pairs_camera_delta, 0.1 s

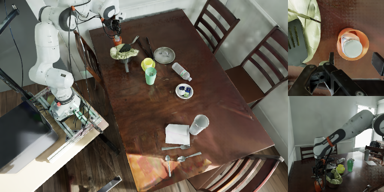R -232 -531 1560, -4 46 89, -58 -73 35, 68. Camera 1296, 1 -46 -89

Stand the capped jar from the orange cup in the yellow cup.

position x=+1 y=-4 z=+12 rotation rx=-0.3 ry=+1.8 rz=+0.2 grip=-1
